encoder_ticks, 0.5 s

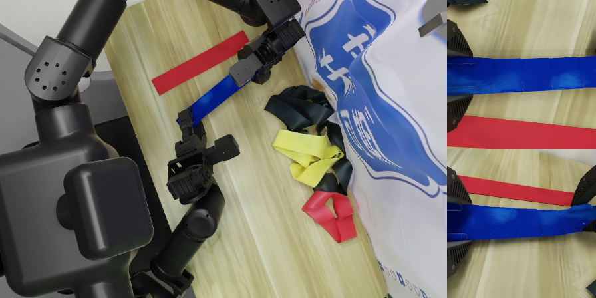R joints 3 -7 36 -124 -98 58 -67, 220 152 47, 12 66 -74, 28 -74 -61, 48. L joints -78 50 -90 -83 -6 -35 -85, 405 241 44, -17 -3 -99, -36 93 4, 48. Camera 273 5 1314, 0 4 -100, 96 -26 -1
2077,1967,2452,643,929,2708,1291,48,1160,2622,1019,1107,1981,1653,1084,48

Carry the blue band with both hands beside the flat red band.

2059,1980,2596,652,1031,2545,1246,3,1164,2598,1008,1159,1943,1560,1117,4
